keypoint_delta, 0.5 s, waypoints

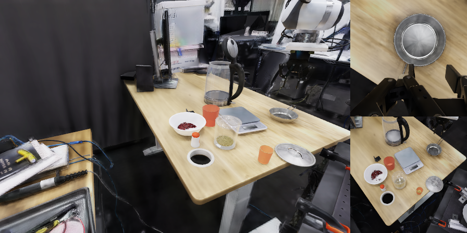R 531 269 763, -11 98 -18, -84 0 54, 48. Camera 418, -1 49 87, 100 2 0

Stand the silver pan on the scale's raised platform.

R559565517465497491497498514
